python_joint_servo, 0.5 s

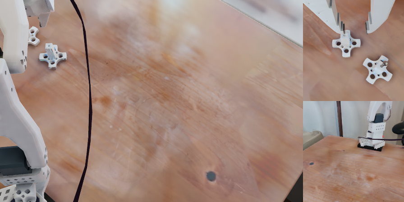R joints -45 18 -19 81 93, 175 183 79, 12 12 -99, -71 71 0, 21. Camera 8 -184 553, 35 29 -89, 64 -77 0
arm.servo_j([-0.793, 0.317, -0.325, 1.409, 1.621])
arm.gripper.move(0.021)

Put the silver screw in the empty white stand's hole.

arm.servo_j([-0.873, 0.472, -0.558, 1.430, 1.623])
